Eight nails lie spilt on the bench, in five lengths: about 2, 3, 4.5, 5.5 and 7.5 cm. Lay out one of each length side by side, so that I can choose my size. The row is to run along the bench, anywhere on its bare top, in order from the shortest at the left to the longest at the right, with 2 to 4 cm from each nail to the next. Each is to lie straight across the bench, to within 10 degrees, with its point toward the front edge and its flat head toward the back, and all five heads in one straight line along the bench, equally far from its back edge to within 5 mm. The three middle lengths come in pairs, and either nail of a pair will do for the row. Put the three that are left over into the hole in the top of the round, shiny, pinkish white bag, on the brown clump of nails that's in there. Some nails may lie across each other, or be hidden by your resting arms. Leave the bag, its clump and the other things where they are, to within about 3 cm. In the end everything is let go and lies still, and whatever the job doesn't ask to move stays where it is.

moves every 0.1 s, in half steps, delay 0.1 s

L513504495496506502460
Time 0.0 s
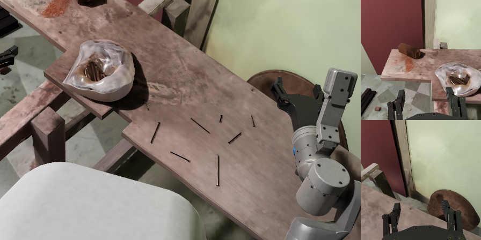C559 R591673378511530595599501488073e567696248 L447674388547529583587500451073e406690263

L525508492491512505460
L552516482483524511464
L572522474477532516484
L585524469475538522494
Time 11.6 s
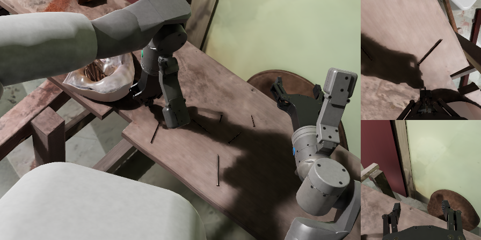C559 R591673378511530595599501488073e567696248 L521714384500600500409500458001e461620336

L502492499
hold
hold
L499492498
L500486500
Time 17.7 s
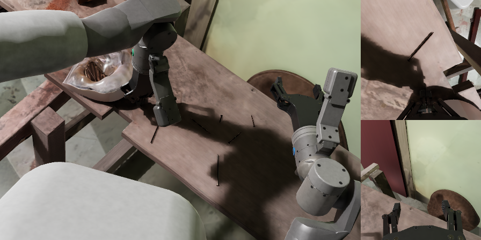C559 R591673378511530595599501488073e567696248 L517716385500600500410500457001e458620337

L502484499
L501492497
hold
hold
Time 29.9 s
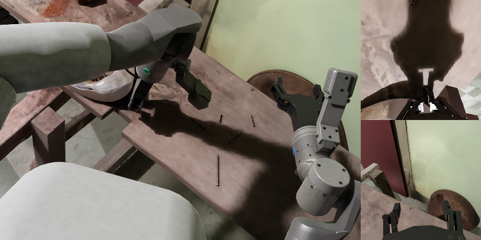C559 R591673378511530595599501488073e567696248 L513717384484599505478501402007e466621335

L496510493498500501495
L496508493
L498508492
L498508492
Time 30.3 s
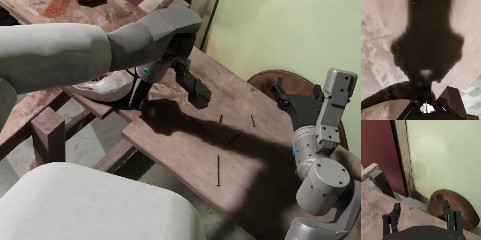C559 R591673378511530595599501488073e567696248 L513717384484599505478501402001e466622335

L498504492
L501502493498500501507
L506498490
L511496490
L511484494
L508474498
L504470500
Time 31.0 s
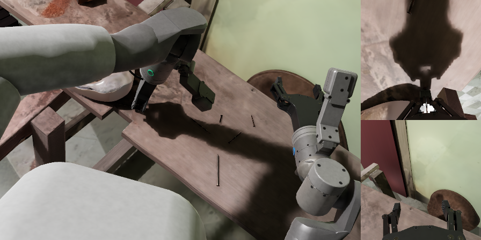C559 R591673378511530595599501488073e567696248 L514716382483598504478500402001e467621334

L502472499
L500484500
L500494500
hold
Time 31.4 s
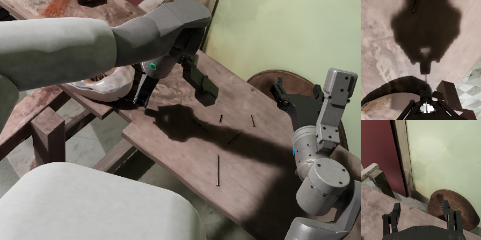C559 R591673378511530595599501488073e567696248 L515712383483598505478501402001e467618334

hold
L499492498
L499486498
L500470500
L500460500
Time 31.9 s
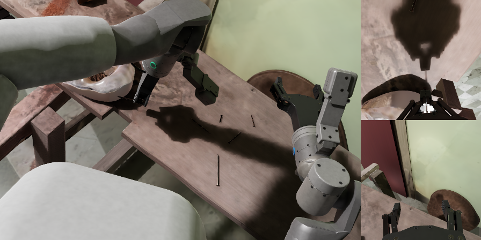C559 R591673378511530595599501488073e567696248 L515710382483598504478500402001e467617334

L499452503
L496450502500504500500
L481456512500518500500
L466464522500532500500
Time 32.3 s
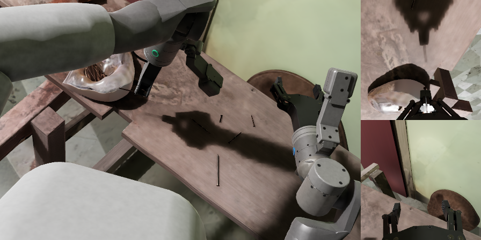C559 R591673378511530595599501488073e567696248 L514701383484599504474500403001e465612333

L445478533500548500500
L434488538500560500500
L429498541500562500500
L432504538500562500500
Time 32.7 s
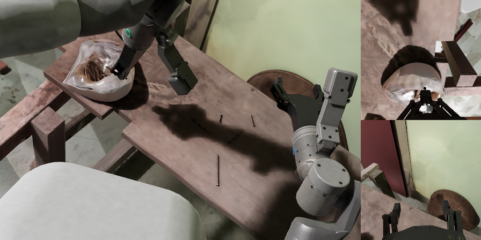C559 R591673378511530595599501488073e567696248 L504697390487599510440500420001e454606334

L443516529500550500500
L454526524500538500500
L472536512500522500500
L484540504499508503500
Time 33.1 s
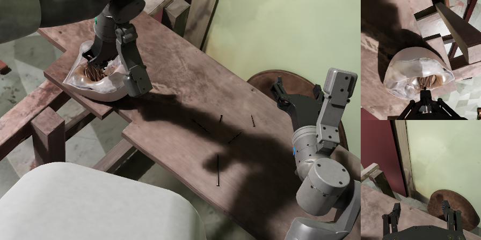C559 R591673378511530595599501488073e567696248 L494700396491599515417501444001e444606335

L495540498
L498536501e495528507
L498526501e490524507
L501518497
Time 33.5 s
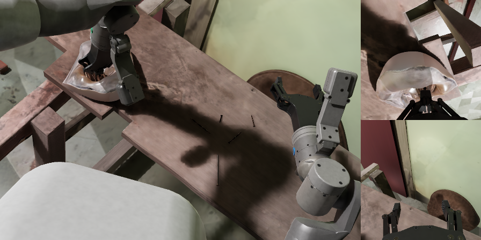C559 R591673378511530595599501488073e567696248 L492708396490598515415500447001e444610336

L500506500
hold
hold
hold
R498506501496498500460 L498494501502500499518
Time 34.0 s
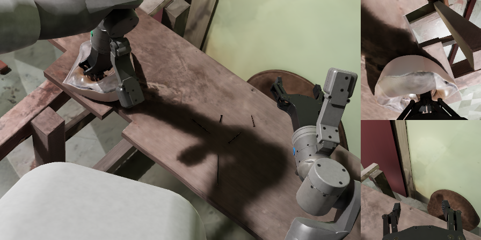C559 R591673378511530595599501488073e567696249 L493709396490599514416500446001e443611336

R496510502489498501460 L498488501500500500518
R495518503479496504464 L497474499499500498512
R491526505472492503483 L496464497
R491528509468492503494 L472458494496494497500
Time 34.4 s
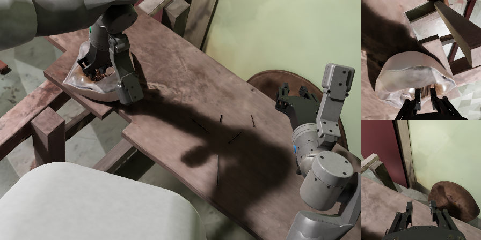C559 R590678378508541591600502490028e571694252 L492706396491599515416500446018e442610336

R491530509465492502500 L452458489494490497500
R504522503473496496500e636430506 L463474494496492497500
R505528497470496495500e621422512 L461484491496492497500
R506532499470494495500e600420520 L445486486494490497500
